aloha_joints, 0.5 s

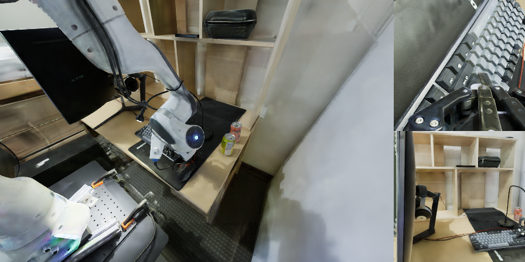R joints -8 23 -12 -138 73 124 -36, 453 -11 63, 20 71 -68, 66 42 63, 0. Camera 159 -420 554, 62 44 -65, 58 -81 0
[-0.139, 0.396, -0.217, -2.407, 1.268, 2.161, -0.633, 0.00]

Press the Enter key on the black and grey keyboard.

[-0.149, 0.480, -0.202, -2.360, 1.326, 2.162, -0.700, 0.00]
